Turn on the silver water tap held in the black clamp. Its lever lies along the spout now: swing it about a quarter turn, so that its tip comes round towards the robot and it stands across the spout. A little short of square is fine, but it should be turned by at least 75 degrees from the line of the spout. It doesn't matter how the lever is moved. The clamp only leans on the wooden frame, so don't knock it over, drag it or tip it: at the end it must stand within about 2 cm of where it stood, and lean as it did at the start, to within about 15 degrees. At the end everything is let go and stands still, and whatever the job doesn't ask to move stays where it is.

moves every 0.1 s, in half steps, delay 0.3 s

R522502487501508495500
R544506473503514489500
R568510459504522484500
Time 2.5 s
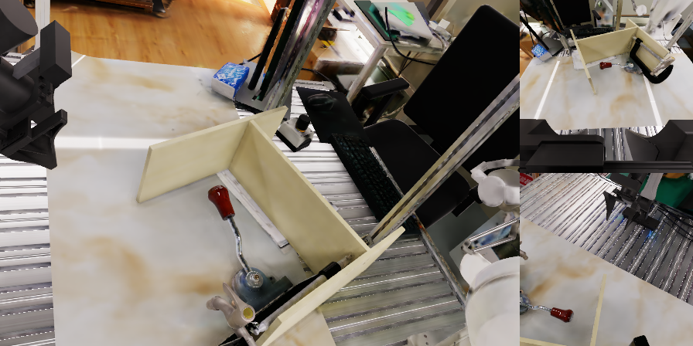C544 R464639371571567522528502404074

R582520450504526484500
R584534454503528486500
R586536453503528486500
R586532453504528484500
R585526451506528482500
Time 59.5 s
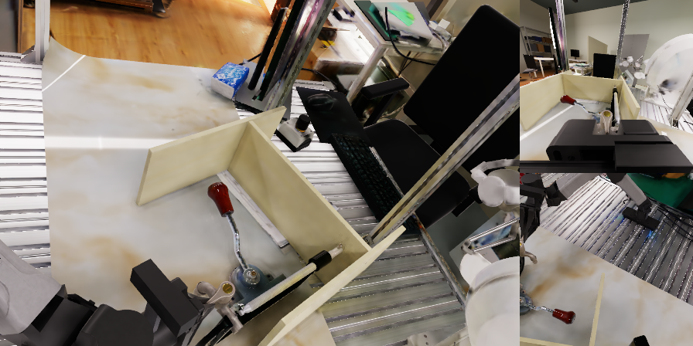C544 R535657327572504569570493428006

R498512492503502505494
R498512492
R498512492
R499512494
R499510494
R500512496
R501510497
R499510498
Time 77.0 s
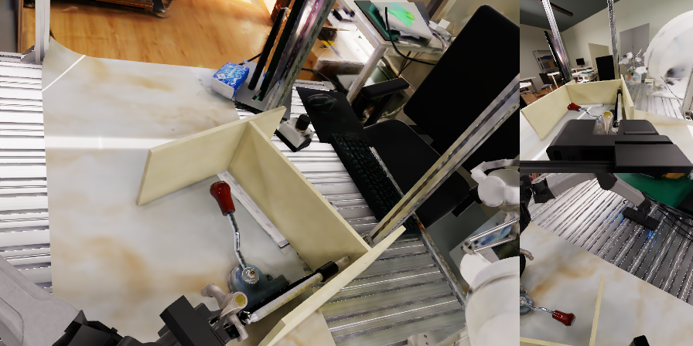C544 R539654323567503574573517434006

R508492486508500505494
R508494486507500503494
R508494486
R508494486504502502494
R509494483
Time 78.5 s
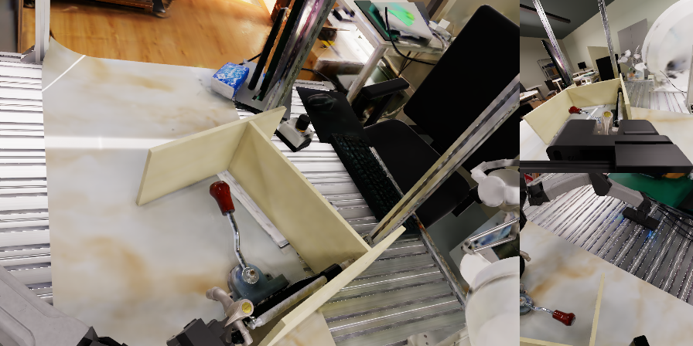C544 R542655321566501575572527436006

R502494492
R501494495
R501494497
R501494497
R501494497
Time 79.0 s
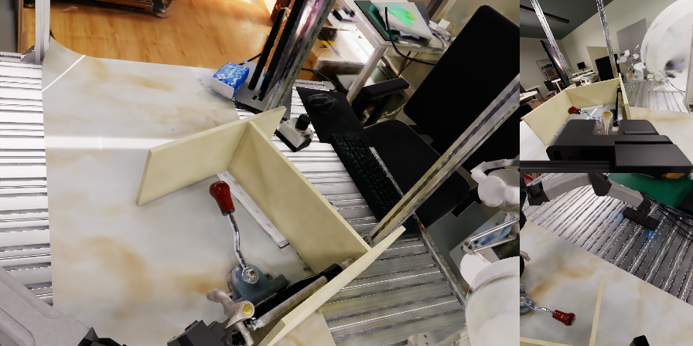C544 R542655321567502575571528436006

R500494500
R500494500
R500494500
R500494500
R500494500
R500494500
R500494500
R498500501499502498494
R498504501498506497494
R497510499500508496494
R495514499500510496494
R491516496501512497494
R490520495503512501494
R487522494504512502494
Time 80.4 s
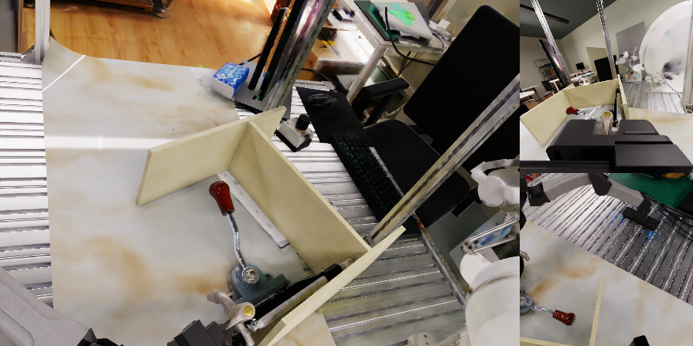C544 R542656321568500573571525434006

R486524492504512502494
R484524493502512503494
R482524494503512505494
R482524494501512506494
R481524495501512506494
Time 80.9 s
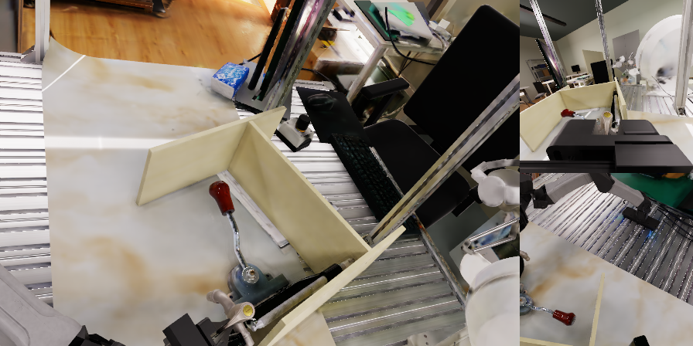C544 R542656321573497569568521429006

R481526495501512509494
R481524495501512509494
R482526494501512509494
R482526494501510509494
R484526493501508509494
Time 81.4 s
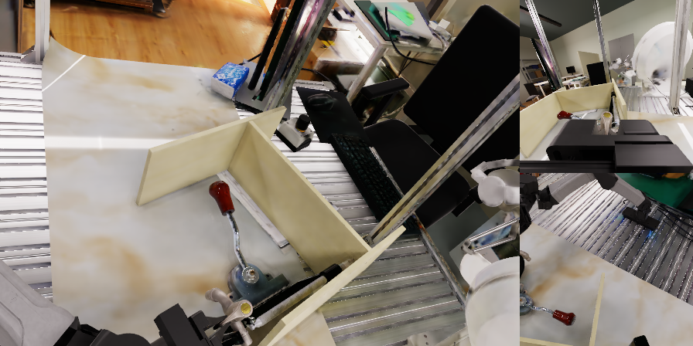C544 R541655322577496564563519425006

R486526492501506509494
R486526492501504509494
R486526492501504509494
R486526492502502508494
R489526493502500508494
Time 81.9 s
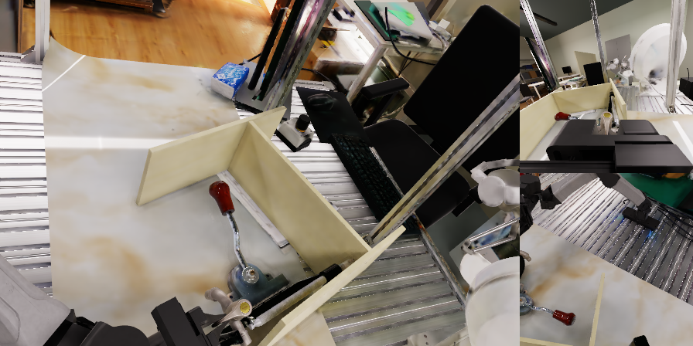C544 R541655322579497561560519423006

R492526491502500508494
R493526492502500508494
R493524492502500508494
R493524492502500508494
R496524493503500510494
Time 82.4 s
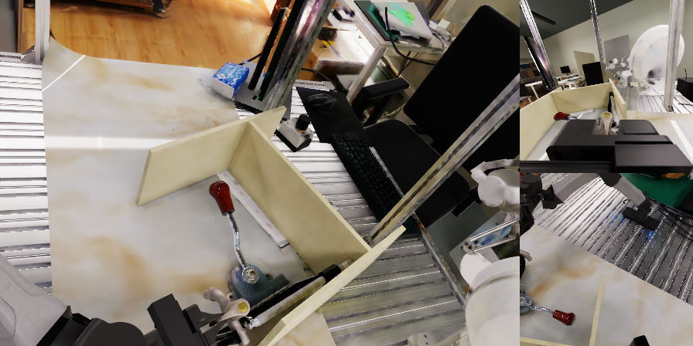C544 R540655322580497560559518422006

R496524493503500510494
R496524493503500510494
R497522495504500507494
R498522497504500507494
R499522498504500507494
R498522501504500507494
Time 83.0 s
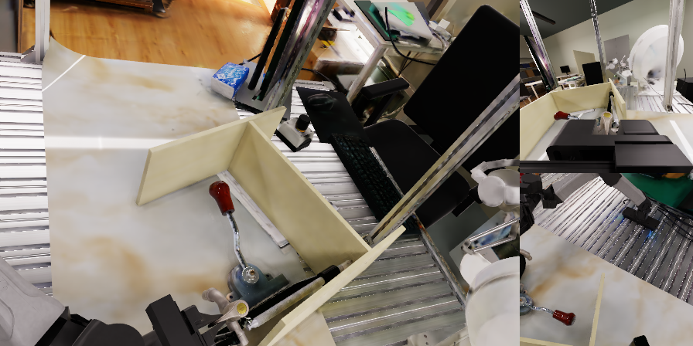C544 R539655322580497560559518422006

R498522501504500507494
R498520501504500507494
R498520501504500507494
R498520501504500507494
R498520501504500507494
R500520500503500505494
R498520501503500505494
R498520501503500505494
R499518503503500505494
R501518502501500506494
R500518500501500506494
R500516504503500510494
R500512507503498512494
R501508509503498517494
R500504512502498520494
R501498513502496520494
R499494514501496518494
